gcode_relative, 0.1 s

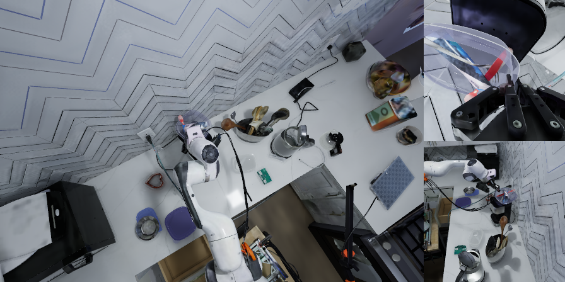R 775 -209 316, 56 3 -82, -37 90 -23, 6. Camera 426 -112 1348, 24 -18 -95, -60 -80 0

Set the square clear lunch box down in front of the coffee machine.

G91 G1 X0.0 Y0.1 Z-0.3 A0.0 B0.0 C0.0 S0.2
